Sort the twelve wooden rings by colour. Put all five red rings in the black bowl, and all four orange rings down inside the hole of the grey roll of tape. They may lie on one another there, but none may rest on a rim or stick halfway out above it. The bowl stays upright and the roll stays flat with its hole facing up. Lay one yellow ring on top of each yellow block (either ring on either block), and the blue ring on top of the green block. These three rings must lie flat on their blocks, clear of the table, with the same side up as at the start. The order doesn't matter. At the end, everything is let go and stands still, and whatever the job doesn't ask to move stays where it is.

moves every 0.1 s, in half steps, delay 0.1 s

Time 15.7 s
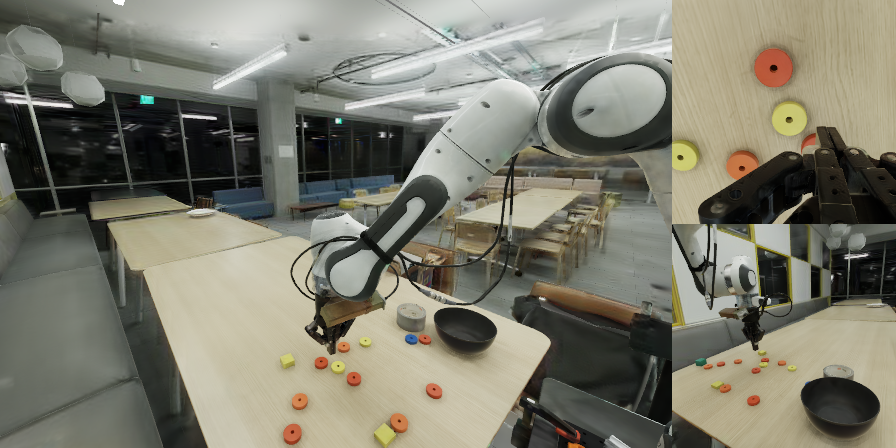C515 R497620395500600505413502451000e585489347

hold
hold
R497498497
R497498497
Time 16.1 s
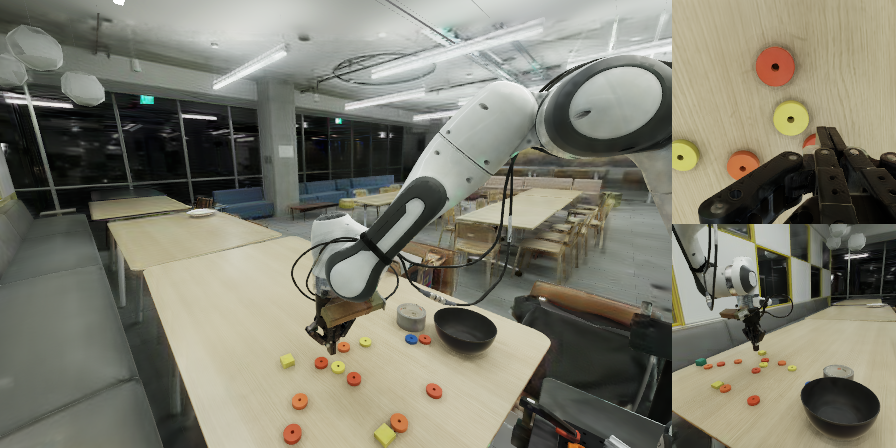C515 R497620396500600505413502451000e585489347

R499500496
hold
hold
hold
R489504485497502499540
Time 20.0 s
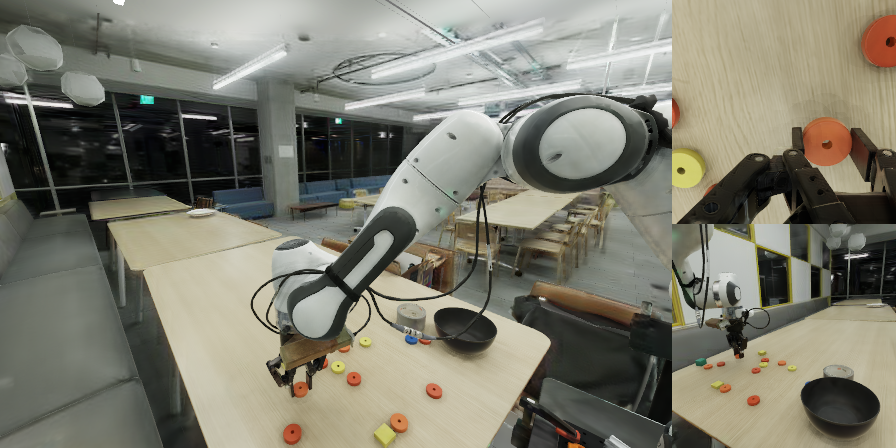C515 R481627381501600501413502452036e575497346

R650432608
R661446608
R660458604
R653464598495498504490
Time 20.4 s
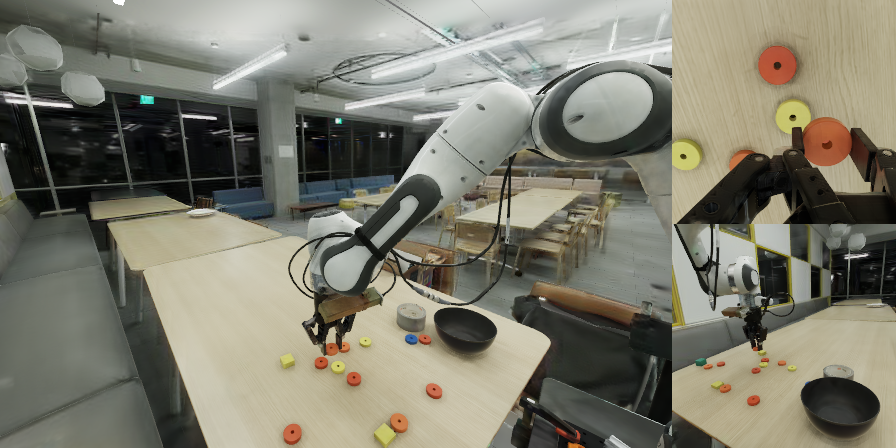C515 R503618402503600502413504451036e587489349

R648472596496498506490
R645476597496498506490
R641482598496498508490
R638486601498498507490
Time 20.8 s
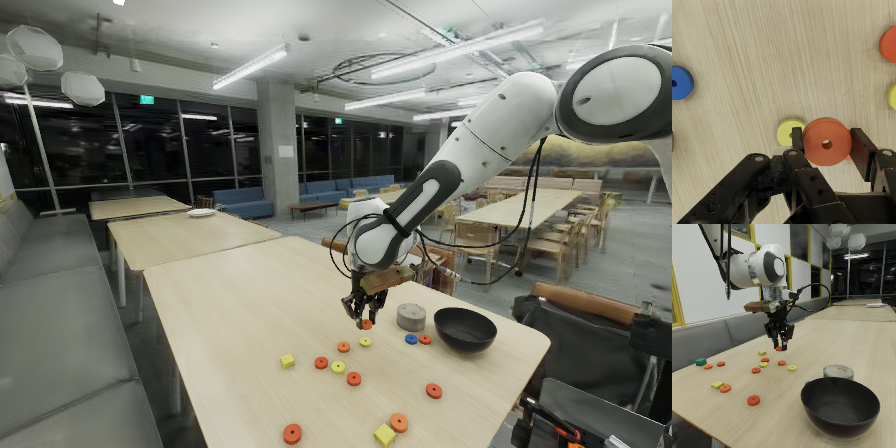C515 R526615420504600501413504452036e596484352

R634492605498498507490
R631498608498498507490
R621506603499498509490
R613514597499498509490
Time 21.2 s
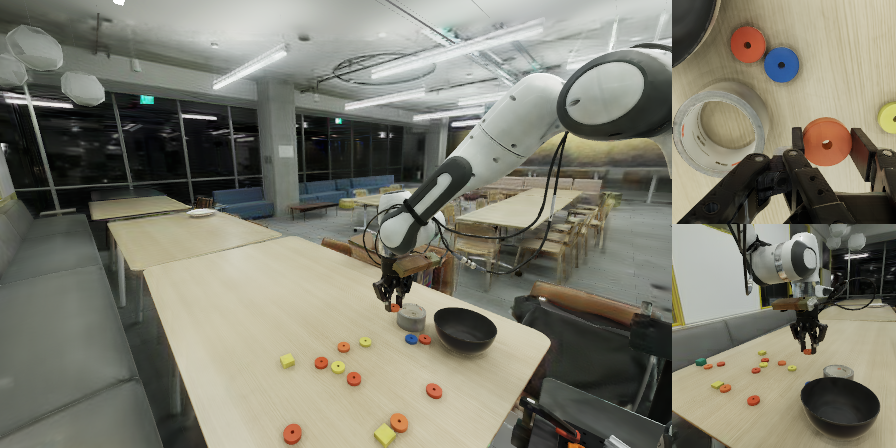C515 R549614438504600500412504452036e603483356

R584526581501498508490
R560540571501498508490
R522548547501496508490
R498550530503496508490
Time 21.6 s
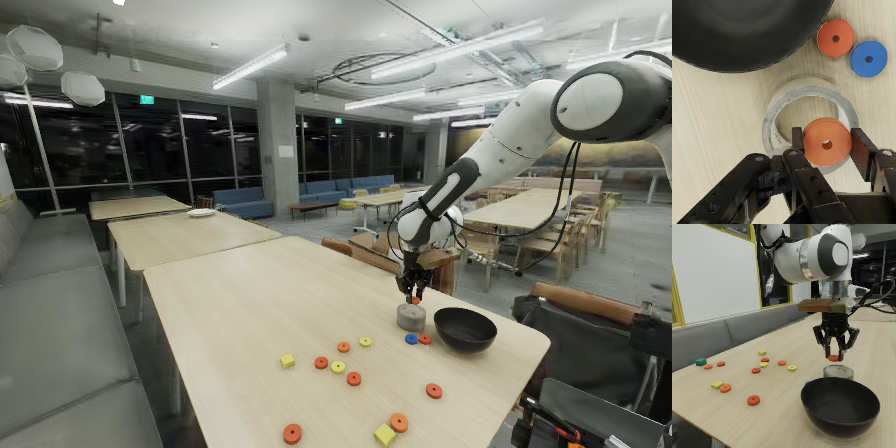C515 R564616448504600499412503452036e606484360

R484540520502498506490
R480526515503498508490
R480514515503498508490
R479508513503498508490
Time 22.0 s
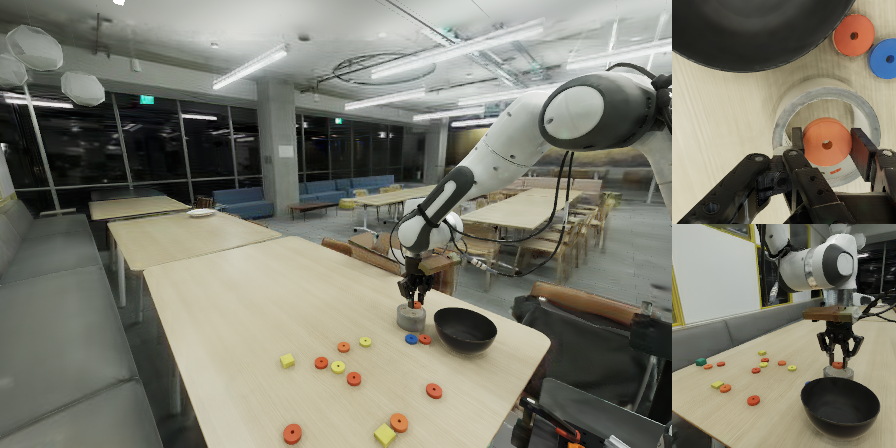C515 R564620449504600499413503451036e605486362

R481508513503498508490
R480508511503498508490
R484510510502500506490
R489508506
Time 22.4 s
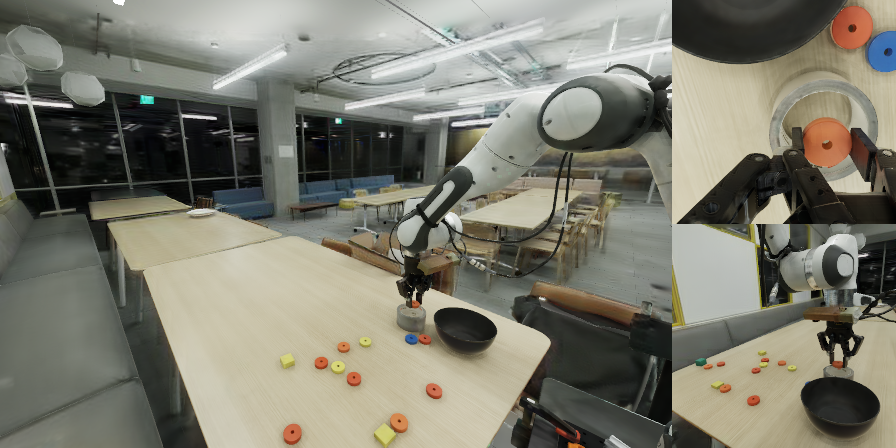C515 R563621450502600500413501451036e605487363

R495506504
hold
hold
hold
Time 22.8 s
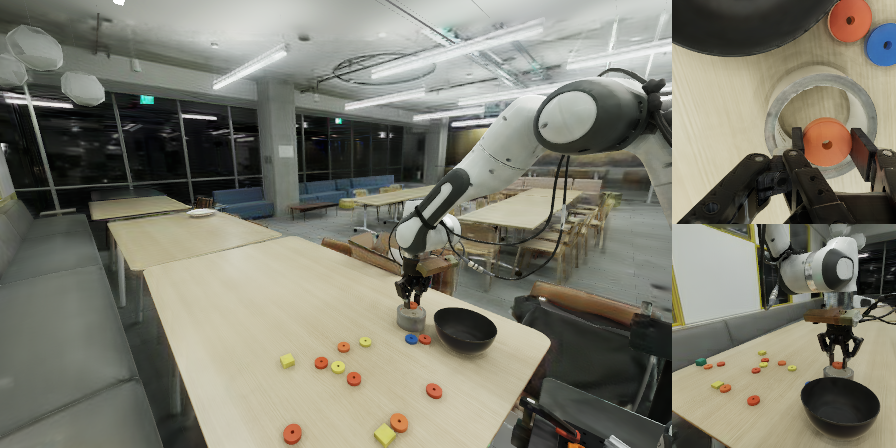C515 R562622450501600500413501451036e604488364

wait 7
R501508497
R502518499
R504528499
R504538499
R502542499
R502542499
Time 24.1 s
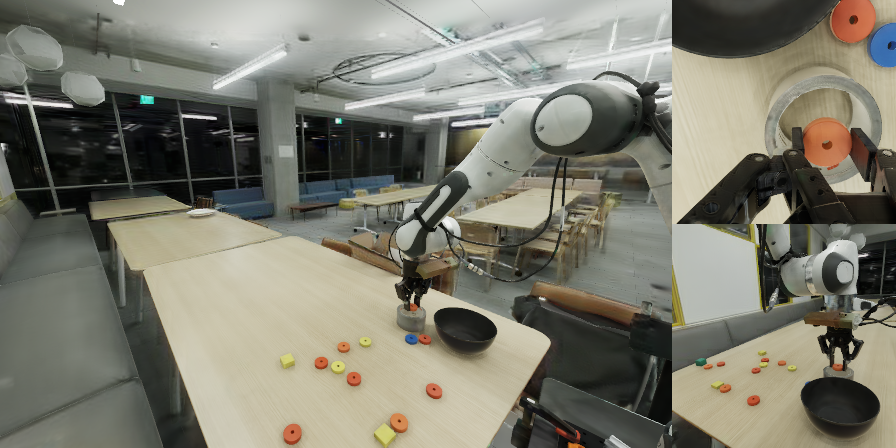C515 R562625450501600500413501451036e603489365

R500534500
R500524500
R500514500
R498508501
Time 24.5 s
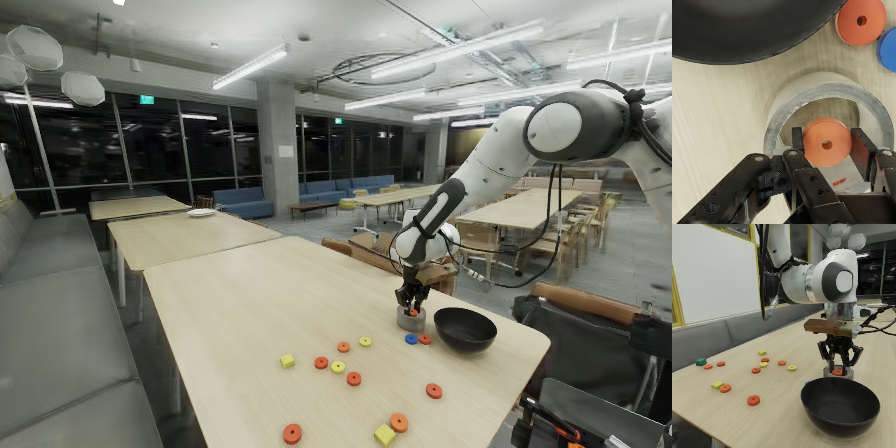C515 R562629450501600500413501451036e602491366

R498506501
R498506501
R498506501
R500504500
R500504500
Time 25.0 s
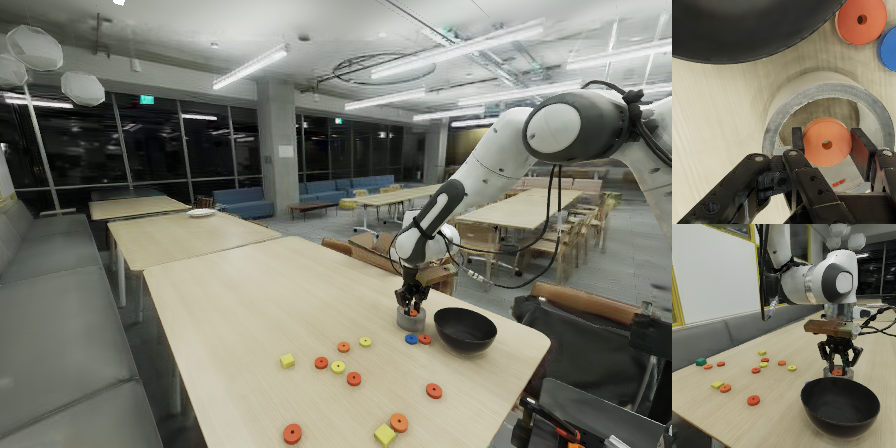C515 R562629450501600500413501451036e602491367

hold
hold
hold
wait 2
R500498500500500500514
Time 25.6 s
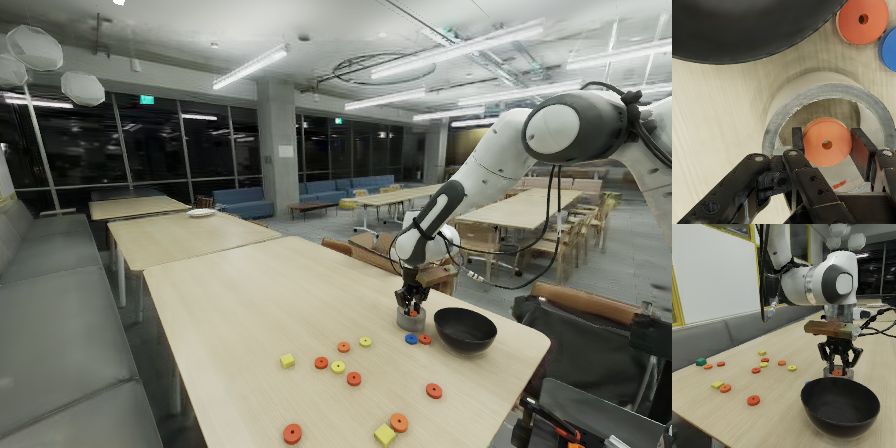C515 R562630450501600500413501451036e602491367

R500498500500500500505
R500480500500500500505
R500464500
R492442496
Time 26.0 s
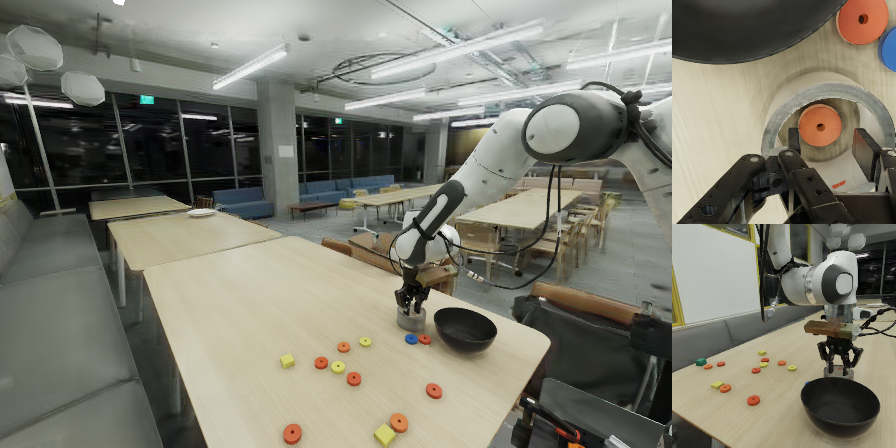C515 R562629451501600500413501451041e603490366

R486422490500498500500
R447422461497492499500
R409428436497488497500
R372448414497482497520
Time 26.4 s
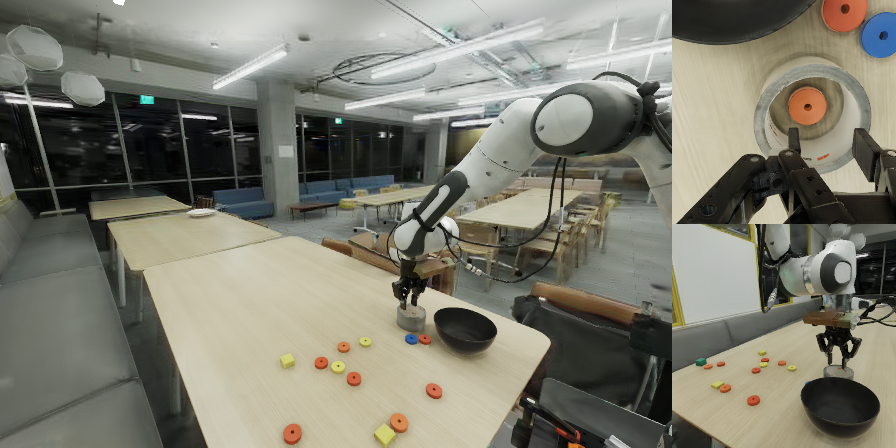C515 R555620449498600501414499448041e602488363

R352468404498482494520
R349490403498482494517
R354502410499484492508
R359522419499484492500
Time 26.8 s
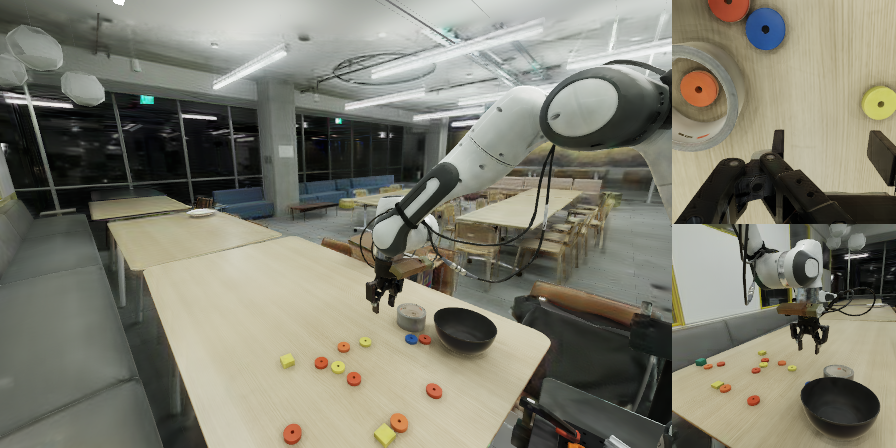C515 R530617433496600500421497439061e597488358

R360538429501484489500
R378560444501486489500
R395576457501490489500
R437588481501494491500
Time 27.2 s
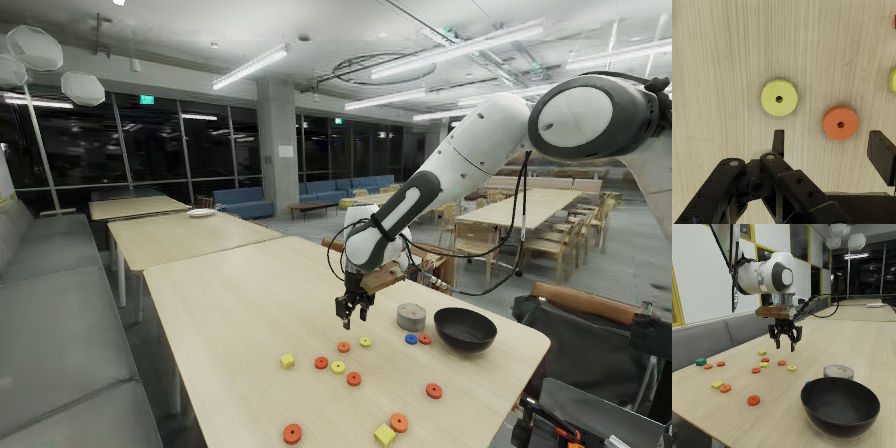C515 R509623420497600499427497432061e588493357

R469594502503498491500
R491578518504500492500
R499558522506502494500
R498532520507502496500
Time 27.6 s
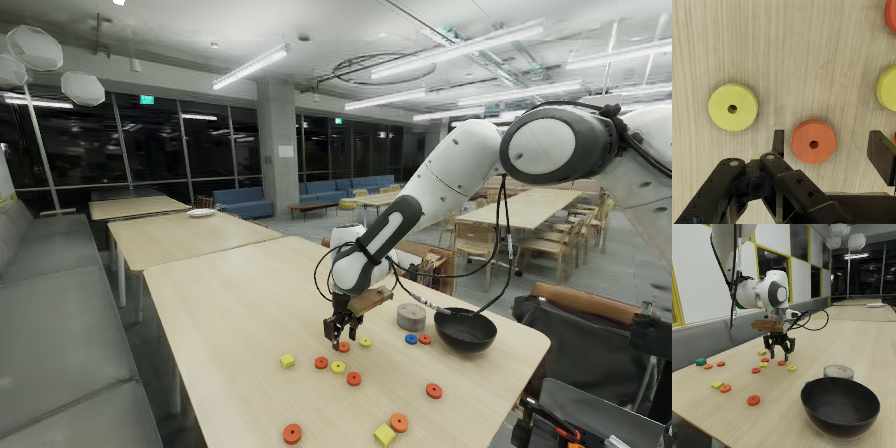C515 R505636418498600497428497431061e582500360

R499512517507502496500
R501500516507502496500
R503496516506502494500
R503498514506502494500
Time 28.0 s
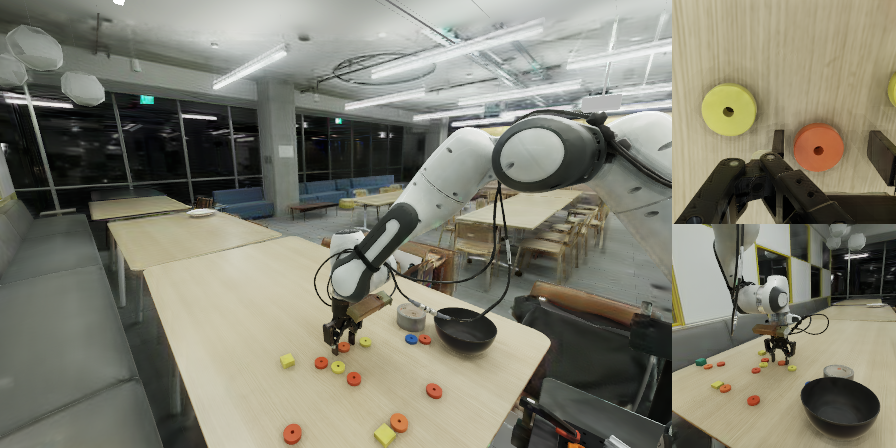C515 R505637419498600498428497431061e581502361

R504498513504502494500
R505500509504502494500
R504502505
R503502501
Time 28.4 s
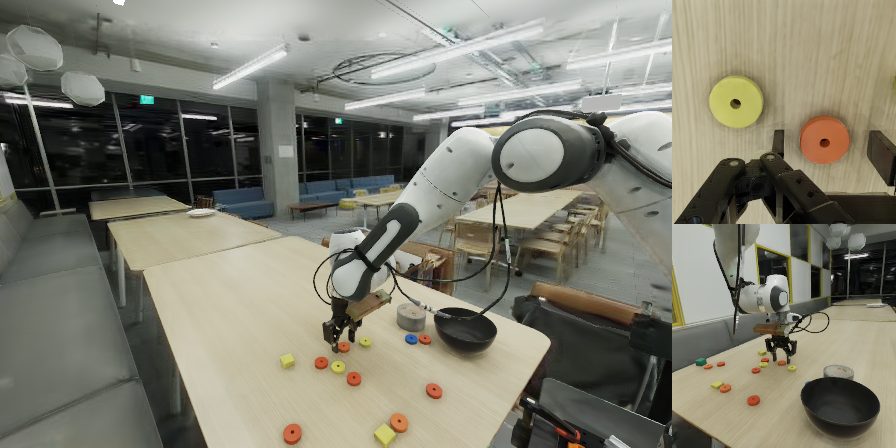C515 R505637421499600501427500431061e581502361

hold
hold
hold
hold
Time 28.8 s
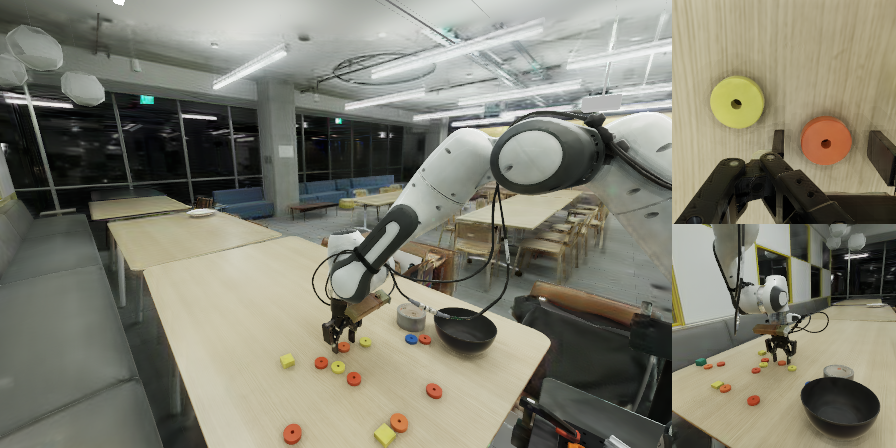C515 R505637421501600501427501431061e580502361

hold
hold
hold
hold
R501500497498500501460
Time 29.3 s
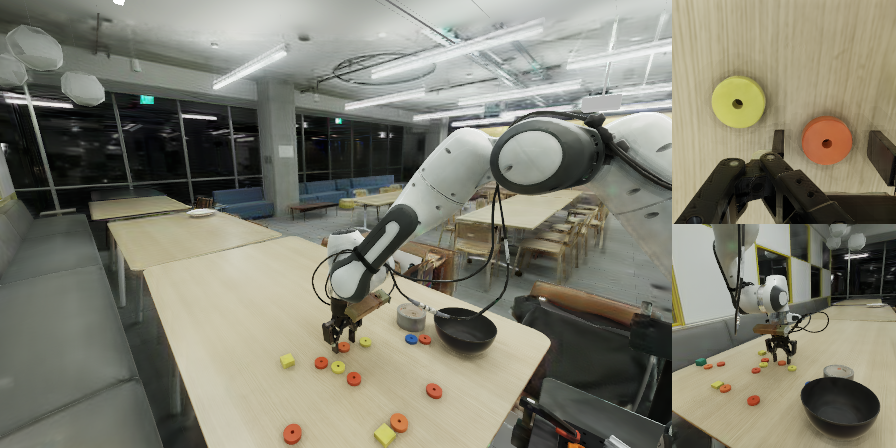C515 R505637421501600501427501431061e580502361

R501500497498500501460
R501500497498500501460
R501498497498500501460
R501482497498500501462
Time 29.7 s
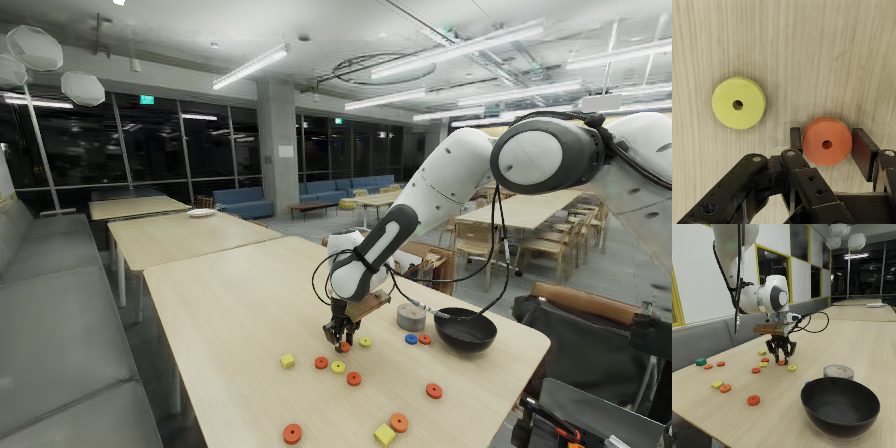C515 R505637421501600500427501431036e580502361

R501466497499500503465
R523436511499500503465
R547410520499500503465
R594400540
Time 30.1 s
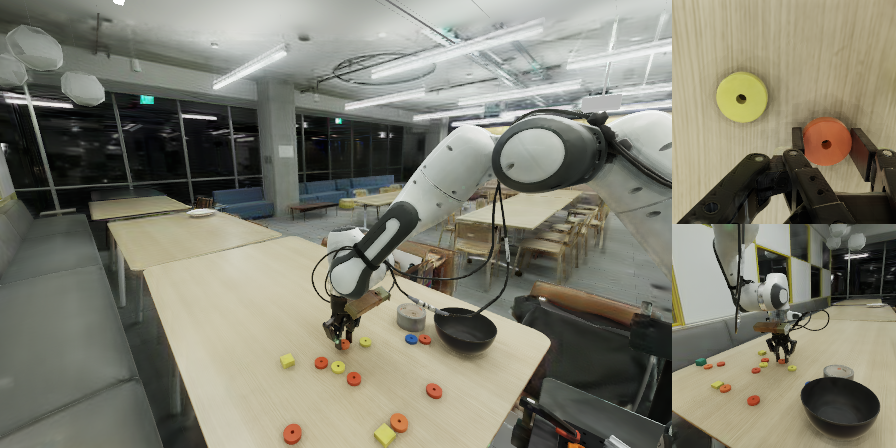C515 R506633423501600501427501432036e583500361

R632402553
R661418560
R674434560
R675452555
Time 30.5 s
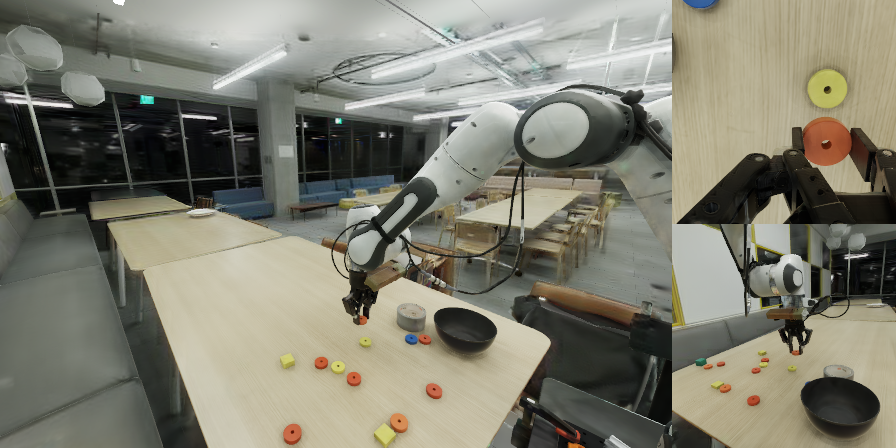C515 R526620436502600502427502432036e592492361

R669462551
R656476544
R643484543
R614500531
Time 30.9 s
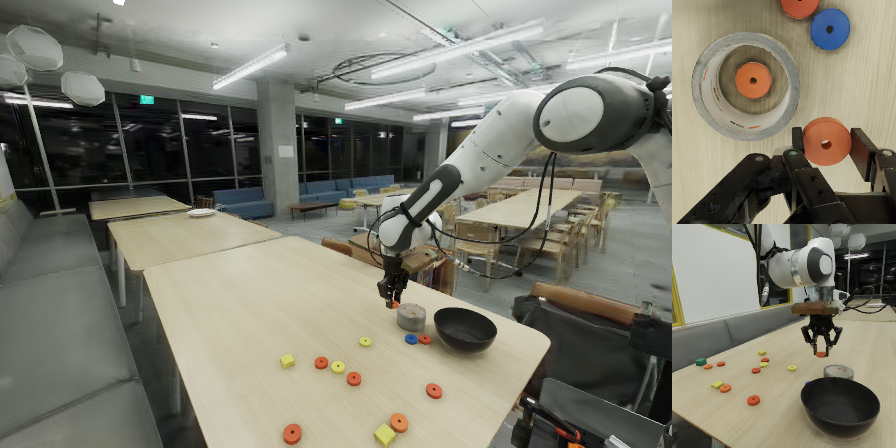C515 R551617448502600501426502432036e602488362

R588514523
R549536507499496504490
R518554498502496506490
R498558494502498506490
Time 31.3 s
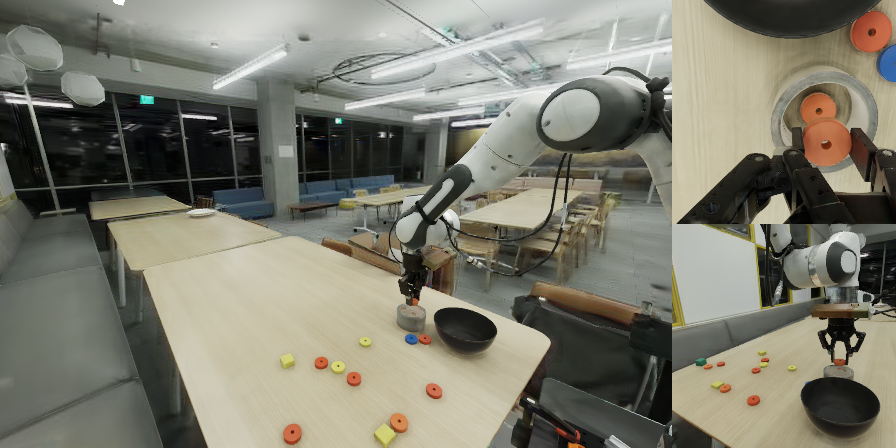C515 R564620451503600499427502432036e605488364

R490554495502498506490
R489536498502498506490
R487518500503498508490
R488506502504498507490
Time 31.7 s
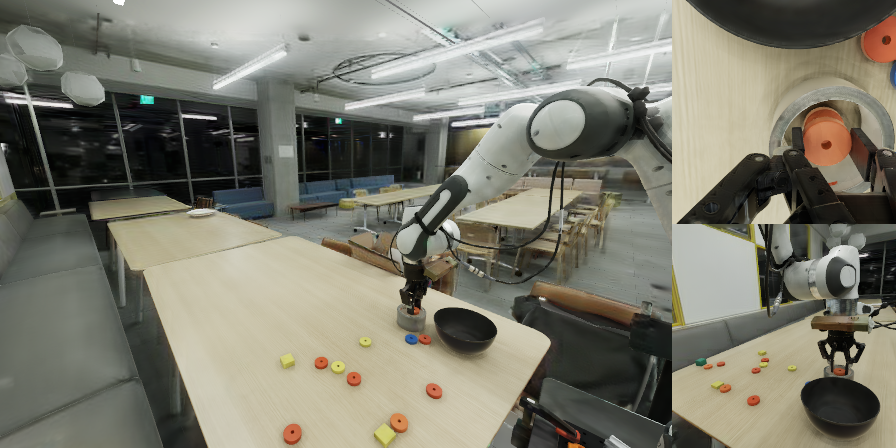C515 R564627450504600498427502432036e604490366

R488500502504498507490
R488500502504498507490
R489500499503498508490
R492502496502498506490
